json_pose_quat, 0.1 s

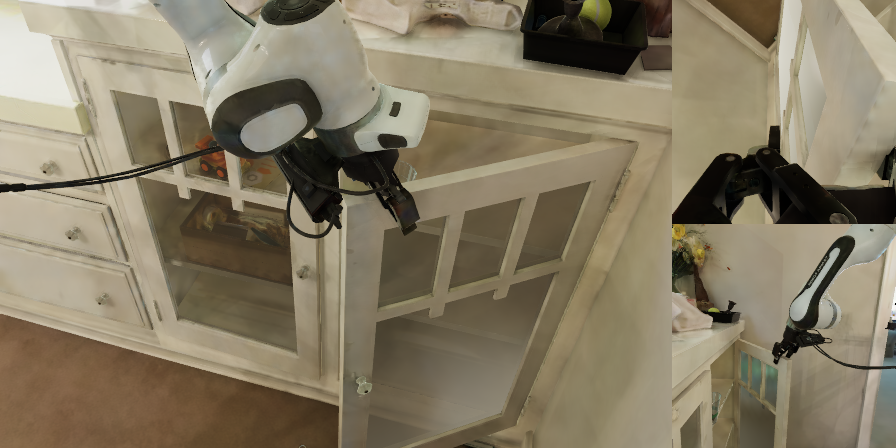R 662 -120 -127, 37 -14 -92, 34 94 -1, 64. Camera 188 -477 404, 51 52 -69, 71 -70 0
{"arm": {"position": [0.662, -0.120, -0.127], "rotation": [0.196, 0.168, 0.965, -0.038], "gripper": 0.064}}

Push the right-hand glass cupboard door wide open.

{"arm": {"position": [0.652, -0.167, -0.124], "rotation": [0.197, 0.144, 0.969, -0.034]}}
